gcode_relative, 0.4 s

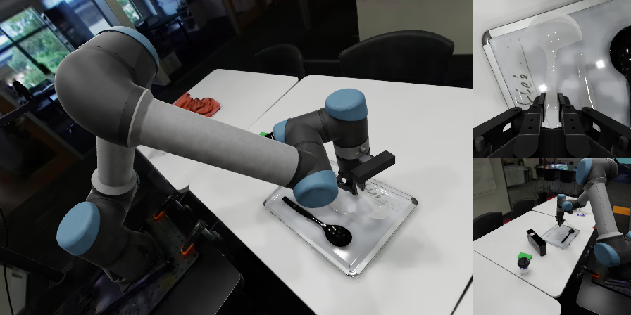R 565 -394 77, 0 0 -100, -92 40 0, 15. Camera 196 -630 677, 31 72 -62, 66 -63 -40

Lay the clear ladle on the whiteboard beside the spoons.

G91 G1 X9.2 Y14.7 Z-0.9 A0.0 B0.0 C5.3 S0.0
